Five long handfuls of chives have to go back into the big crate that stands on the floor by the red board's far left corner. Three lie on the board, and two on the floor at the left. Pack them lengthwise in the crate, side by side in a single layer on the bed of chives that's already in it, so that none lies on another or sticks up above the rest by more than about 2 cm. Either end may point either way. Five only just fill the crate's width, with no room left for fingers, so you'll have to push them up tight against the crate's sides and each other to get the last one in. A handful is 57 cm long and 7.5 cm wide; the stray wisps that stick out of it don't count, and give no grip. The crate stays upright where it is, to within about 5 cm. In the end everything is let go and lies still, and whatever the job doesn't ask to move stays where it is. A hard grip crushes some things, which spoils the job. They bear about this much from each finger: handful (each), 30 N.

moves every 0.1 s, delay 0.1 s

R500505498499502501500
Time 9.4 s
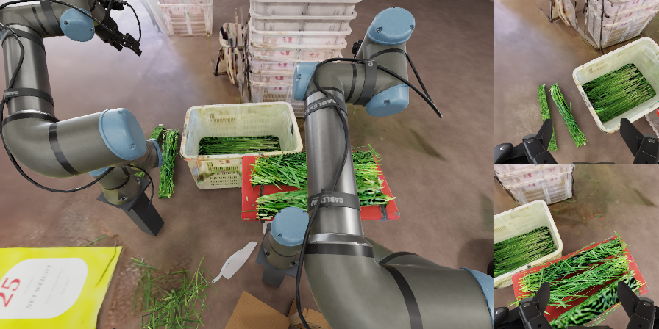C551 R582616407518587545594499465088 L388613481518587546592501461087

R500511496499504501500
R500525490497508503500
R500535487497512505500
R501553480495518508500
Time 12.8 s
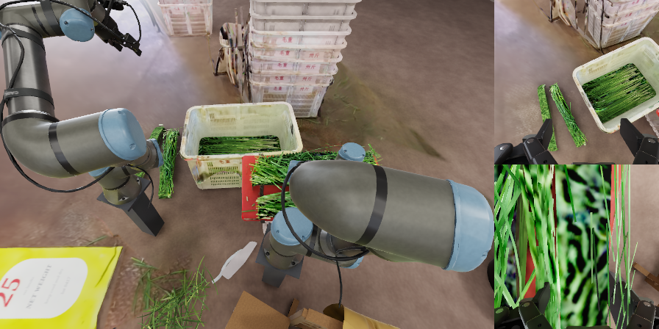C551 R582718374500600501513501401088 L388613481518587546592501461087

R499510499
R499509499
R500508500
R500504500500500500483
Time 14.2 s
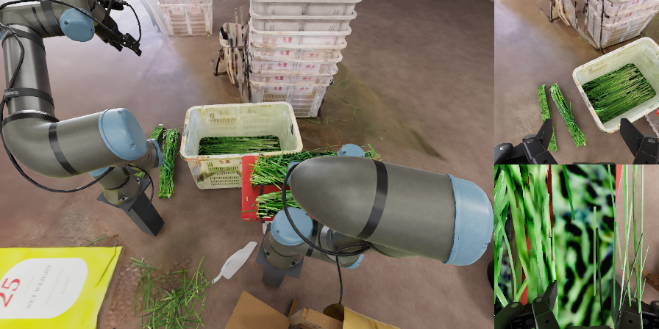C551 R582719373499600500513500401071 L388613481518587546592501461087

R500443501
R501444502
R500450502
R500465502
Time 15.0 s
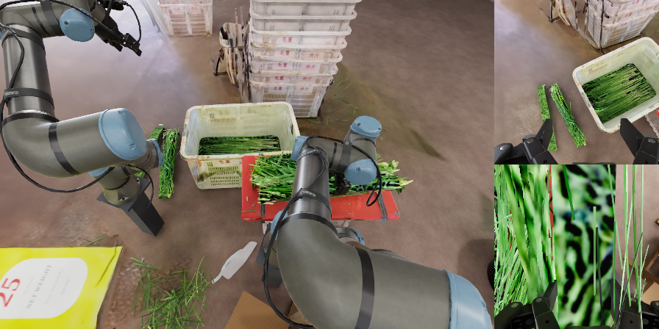C551 R582690373499600500513500401071 L388613481518587546592501461087

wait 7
R497500504 L499505501
R494500508 L499510502499499500500
R485500519 L497524504498498500500
R479500527 L496534506497497500500
R469500541 L493552510496497501500
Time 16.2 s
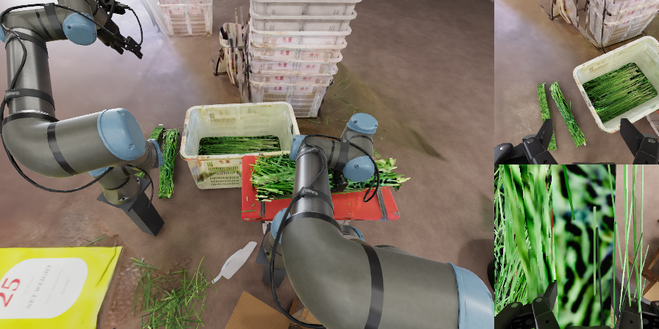C551 R579690378500600501513501401071 L388618482517587546593501463087

R464500549 L492561512495496501500
R457500558499501500500 L491572514494495501500
R454500561 L491575514493494500500
R453501563 L491578514493494501500
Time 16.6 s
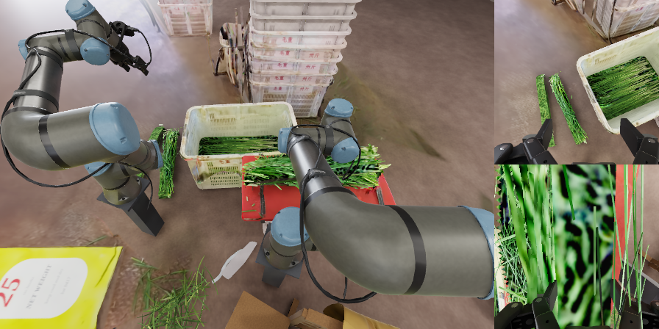C551 R566689396500600500513500401071 L385640486514590541595500468087

R453501562 L491578514493494501500
R453501562500501500500 L491578514494495501500
R453500562 L490578514494495500500
R453500563 L490578514494494500500
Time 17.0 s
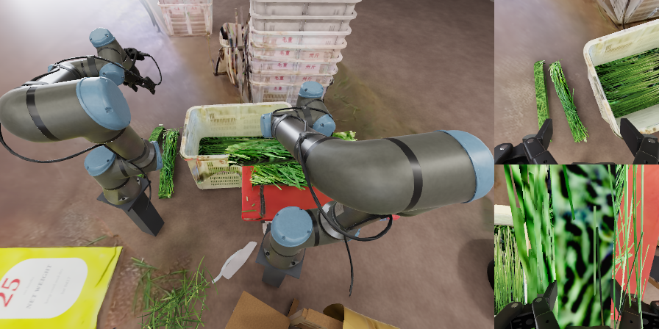C551 R549690419500600500512500401071 L381669492510593534597498475087

R453500562 L491578514493494501500
R453501562500501500500 L491578514493494501500
R453501562 L491578513493495501500
R453502563 L490578513494494501500
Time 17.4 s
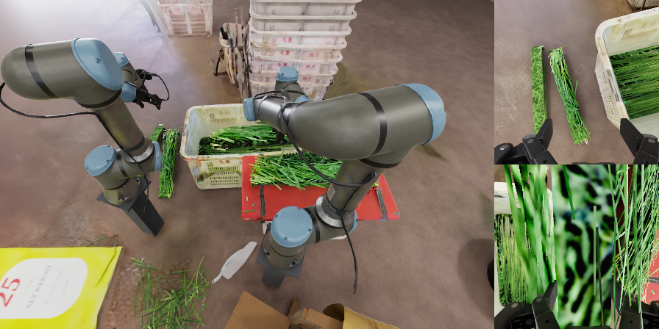C551 R532689442499600500511500401071 L378697497507596527598498482087

R453503562499501500500 L491578513494495501500
R453507561 L491578514493494501500
R453510561 L491578514493495500500
R454517560500501500500 L490577515493494501500
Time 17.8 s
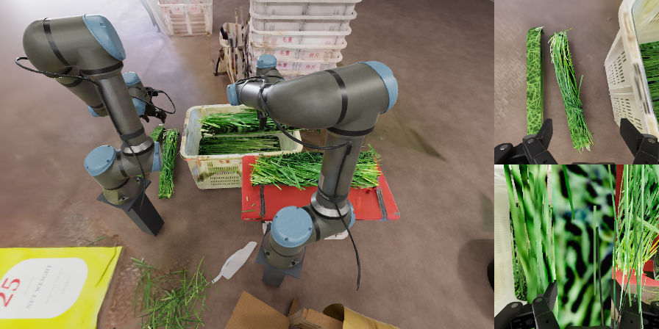C551 R515691466499600500510500401071 L374725502505598520599498489087

R455521559500502500500 L490578514494494501500
R459528554 L490577515494494501500
R462532550499502500500 L491578515494495500500
R472534537 L491577515493495501500
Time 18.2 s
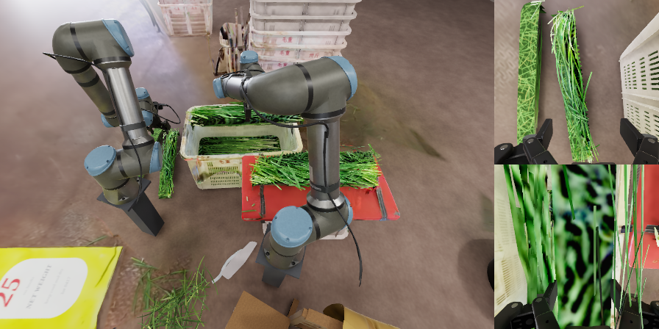C551 R500699487499600500508500400071 L371753508502599512600498497087

R478532528499502500500 L490578514493494501500
R487524515 L491574513494494501500
R491517510 L491571513495495500500
R496507503 L492558511496496501500
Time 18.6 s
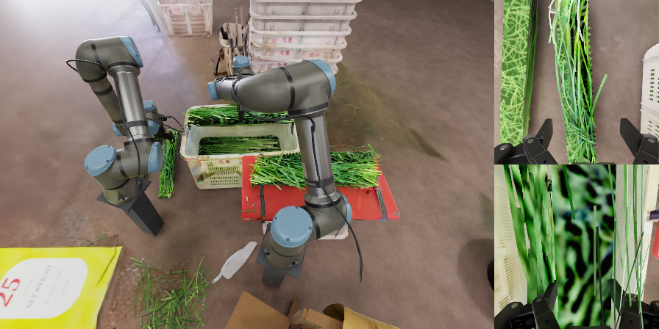C551 R493709497499600499506499400071 L368781513501600504600499504087

R498503501 L493549509496496501500
L496531505497497501500
L498522503
L500509501
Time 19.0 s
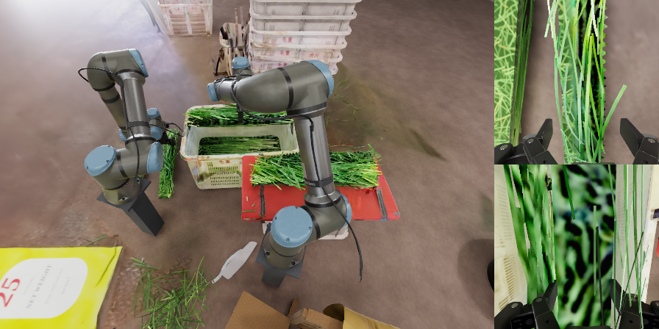C551 R492710498499600499506499400071 L365797516500600500600500508087

L500504500
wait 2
R500506498 L500506500
R500511496499500500500 L500511500
R500526492496500499500 L499521500
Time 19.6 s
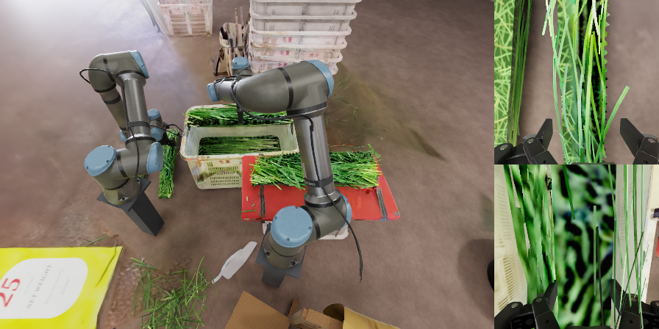C551 R492711497499600499506499400071 L365800516500600500600500508087

R500536489494500499500 L499526500
R501553485491500499500 L499523500
R501560483490500500500 L499517500
R501569481489500499500 L500511500
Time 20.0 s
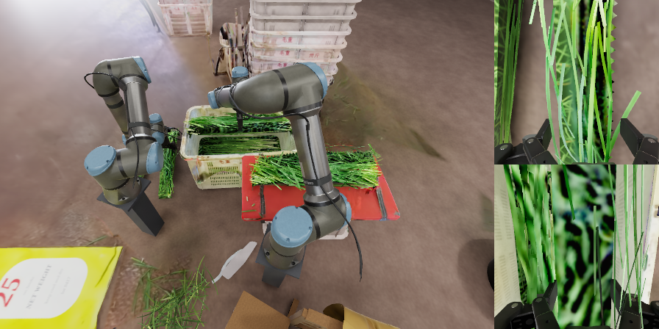C551 R492725493500600491506491401071 L365807516500600500600500508087

R501568481490500499500 L500511500
R501569481490500499500 L500510500
R500568481489500500500 L500511500
R500566482490500500500 L500511500
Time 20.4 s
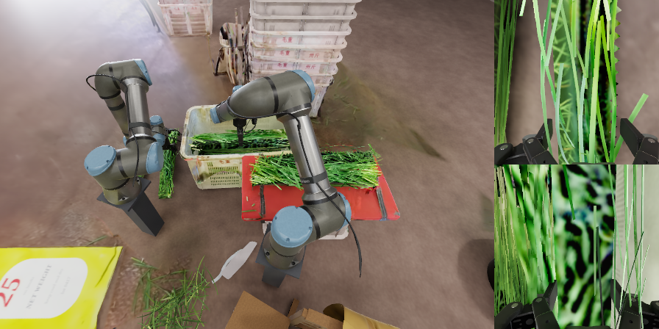C551 R492750486501597477506477403071 L365811516500600500600500508087

R501564482490500499500 L500511500
R502552484493500499500 L500509500
R501543487495500499500 L500508500
R501531489 L500505500499500500487
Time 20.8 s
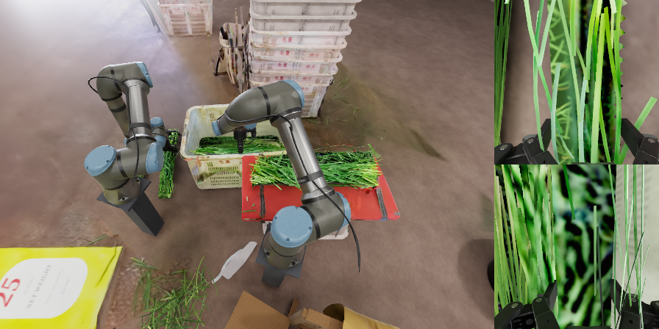C551 R492771480502594467506467406071 L365814516500600500600500508087

R501527490 L500503500499500500487
R500520492 L500501499500500500488
R500519492
R500516493
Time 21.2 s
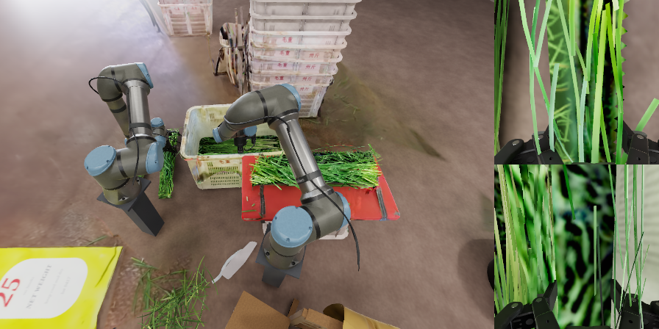C551 R492780476502594466506466406071 L365815516500600499600500508074

R501514494
R501509496
R501505497
R501502498
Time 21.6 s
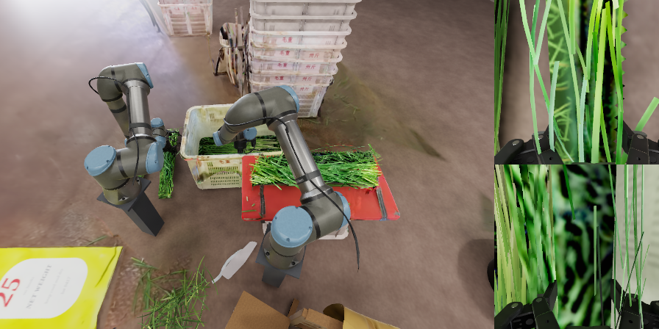C551 R492784475502594466506466406071 L365815516500600499600500508074

hold
hold
hold
R500500499499500500516 L500496500
R500500500499500500516 L500491500
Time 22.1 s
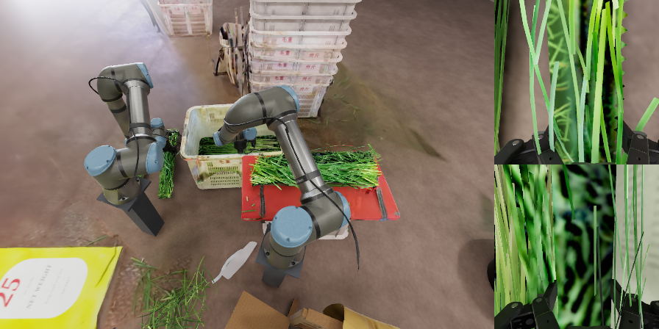C551 R492784475502594466506466406071 L365815516500600500600500508074

R500500500499500500515 L500479500
L500469501
R501495501 L500456501
R501490501 L500449501
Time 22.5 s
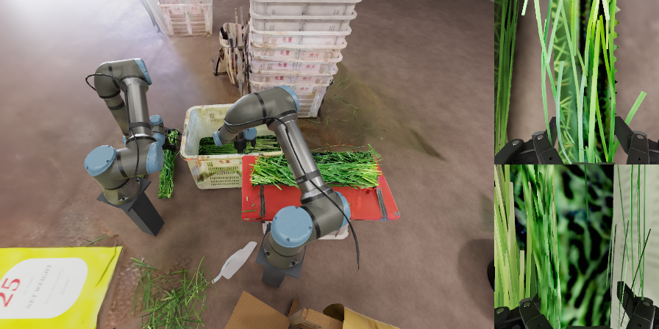C551 R492784474502594465506465407087 L365808515500600499600500508074

R501482501 L500444501
R500477501 L500444501
R500472501 L500451501
R500469501 L500457500
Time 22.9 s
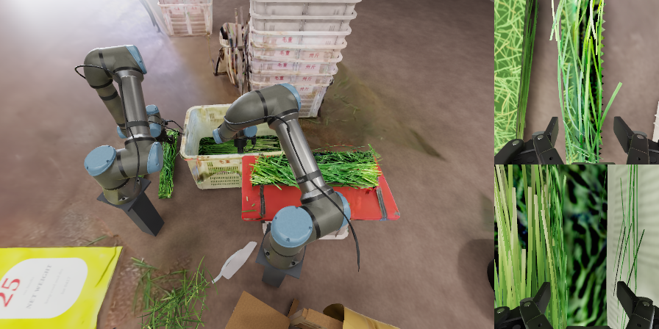C551 R492779474502594465506465407087 L365789516500600500600500508074

R500459502501500500500 L500470500
R500450503502500500500 L500479500
R500440507505500501500 L500491500
R499435511507501501500 L500496500
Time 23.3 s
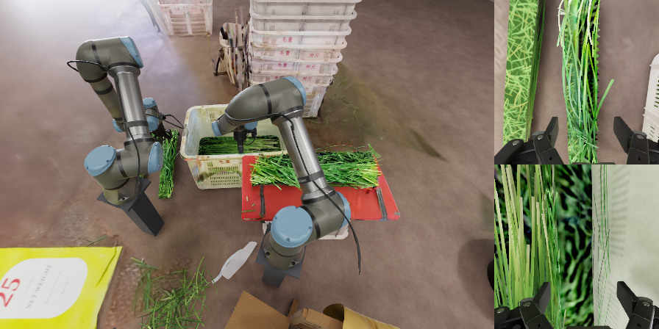C551 R493764475502594466506466406087 L365779516500600500600500508074

R499431516510501501500
R499429518511501500500
R499429518512500500500
R499428518512500501500
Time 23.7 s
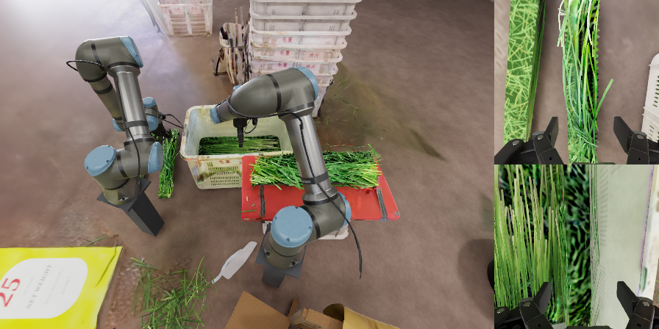C551 R492740481501598478505478403087 L365778516500600500600500508074

R500431517512500501500
R499433518511501501500
R499444514509501500500
R499452512508501501500
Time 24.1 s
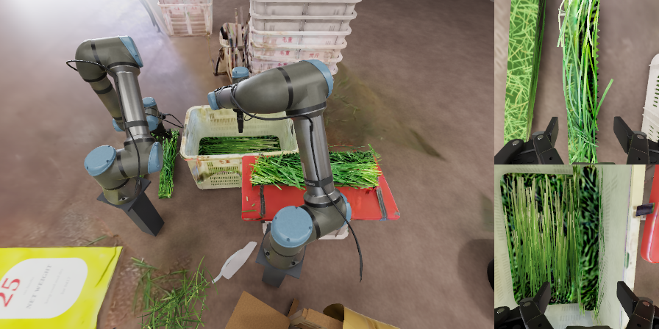C551 R492716487500600492505492400087 L365778516500600500600500508074

R499468508506500500500
R499478506504500500500
R500490502
R499493501
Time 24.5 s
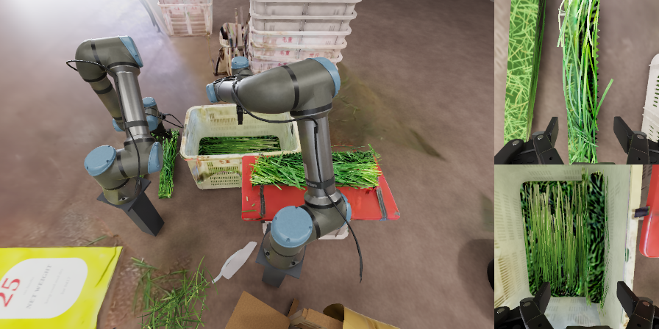C551 R492706490500600499504499400087 L365778516500600500600500508074

R500496500
R500497500
R500498501
hold
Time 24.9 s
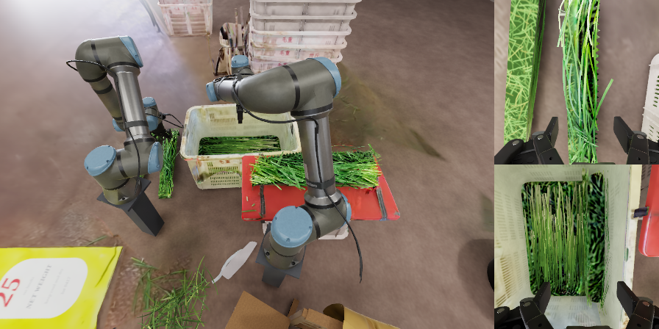C551 R492705490500600499504499400087 L365778516500600500600500508074

hold
hold
hold
R504500497 L500505500500500500513
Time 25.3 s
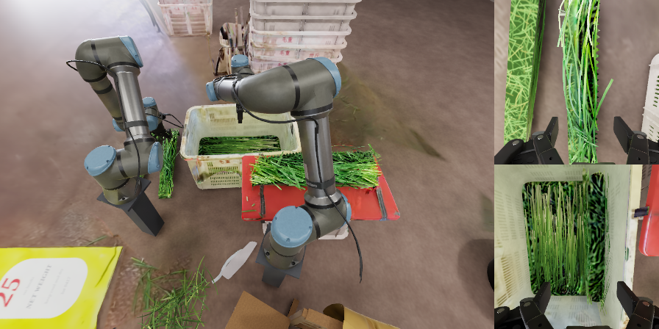C551 R492704490500600499504499400087 L365778516500600500600500508074

R509500495 L500510500500500500513
R521500488 L500521500500500500512
R529500484 L500527501
R544500475 L500532501
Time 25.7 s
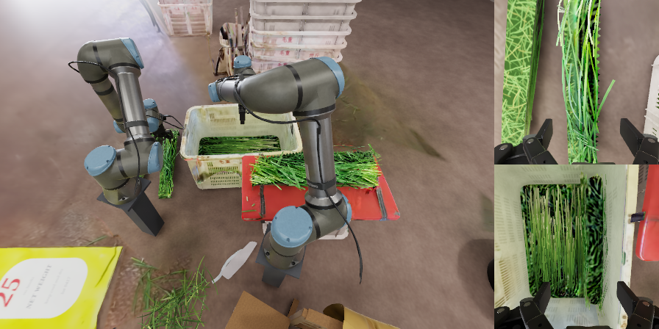C551 R497704488500600499504499400087 L365782516500600500600500508087

R552499471 L500533501
R562499465 L500533500
R565499463 L500533500
R567500462 L500533500
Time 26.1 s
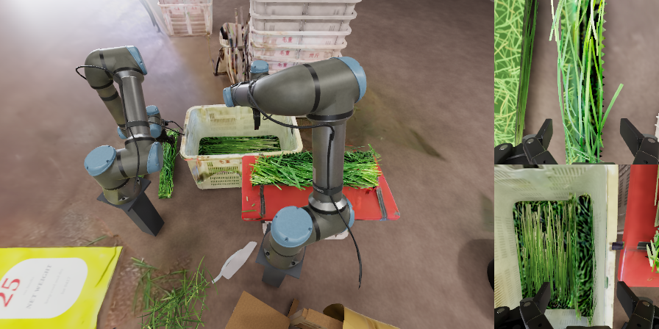C551 R516704477500600499504499400087 L365794516500600500600500508087

R567499462 L500533500
R567500462501501501500 L500529500
R567499462 L500525500
R567500462 L500519500
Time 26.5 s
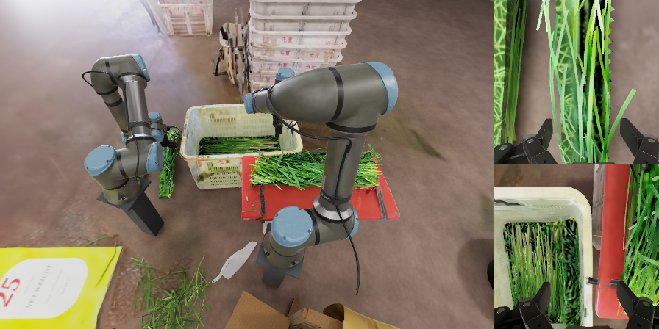C551 R540704462500600500504500400087 L365804516500600500600500508087

R567499462 L500514499
R567500461 L500511499
R567500462 L500511499
R564500464 L500511500
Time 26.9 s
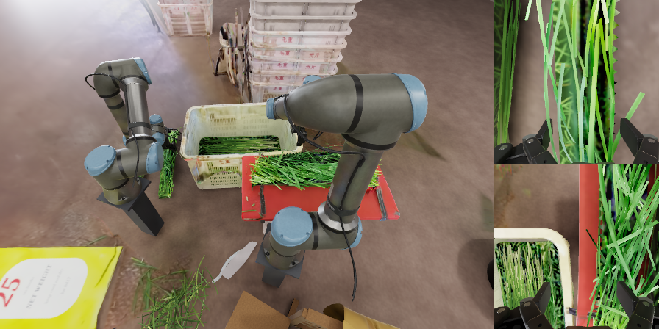C551 R565704448499600500503500400087 L365809516500600500600500508087

R561500466 L500510500
R549500472 L500510500
R540500476 L500511500
R526500485 L500510500
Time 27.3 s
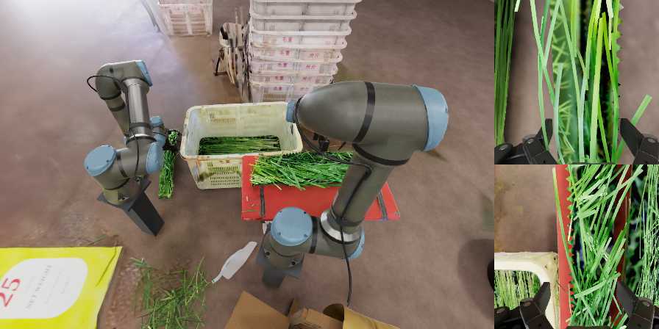C551 R585704437499600500503500400087 L365812516500600500600500508087

R518500489 L500509500
R507500495 L500505499500500500486
R503500498 L500503499500500500486
L500501500500500500487
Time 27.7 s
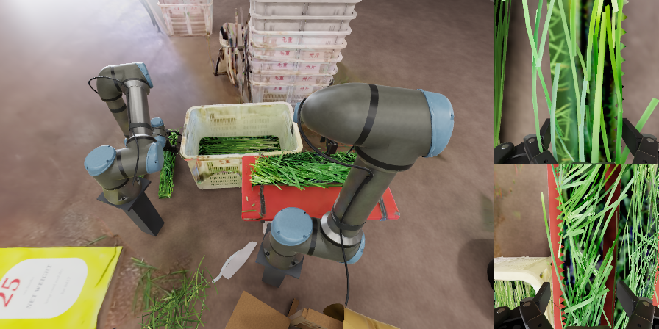C551 R592704433499600500503500400087 L365815516500600500600500508080

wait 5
R500506500 L500497499
R500512500 L500493499
R500522499 L500480499
R500527499 L499469502
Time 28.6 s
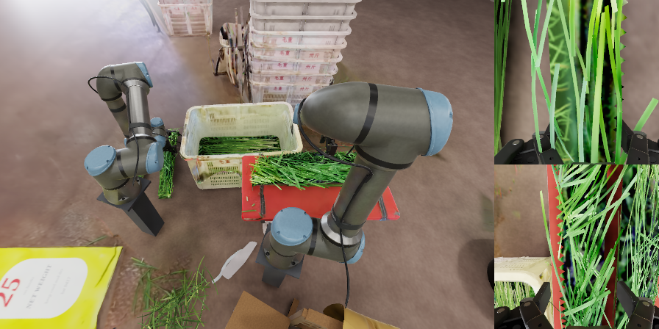C551 R592707433499600500503500400087 L365813515500600499600500508074

R500525499 L499456502
R500518499 L499450502
R500512499 L500445501
R500511499 L500444501
